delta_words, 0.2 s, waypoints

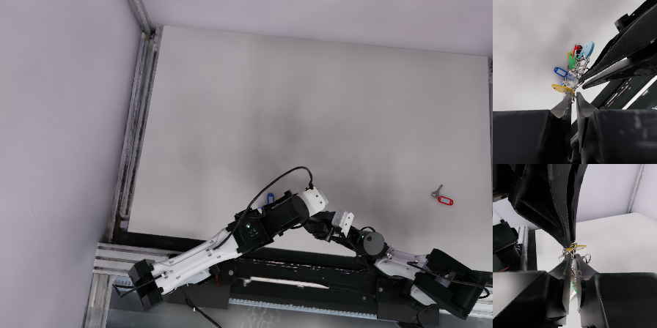R 133 1174 146, -88 -23 41, 42 2 91, 1. L 101 1153 152, 47 79 39, 52 11 -85, 3. Camera 1369, 0 97 23, 100 0 0

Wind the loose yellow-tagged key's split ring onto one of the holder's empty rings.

R up 1 near 1 tipaway 0 close 1 L down 2 tipnear 1 tipleft 2 close 3
